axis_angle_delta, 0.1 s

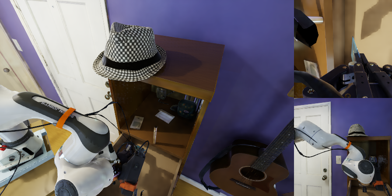R 425 -531 -399, 72 24 -65, -61 -24 -76, 4. Camera 255 -813 202, 50 59 -64, 76 -65 1

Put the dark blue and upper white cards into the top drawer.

position: 1.4 -0.3 -2.5; rotation: -0.27 0.95 -0.17 3.3; gripper: 0.0
